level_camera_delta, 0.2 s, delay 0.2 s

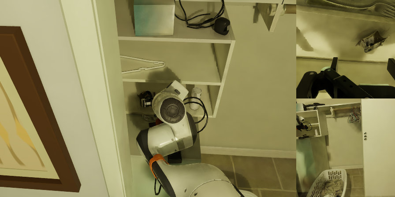R 34 727 761, -8 62 78, -99 0 -10, 83. Camera 1643, -1 69 73, 100 1 0

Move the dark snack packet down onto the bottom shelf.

R507498487500500500499
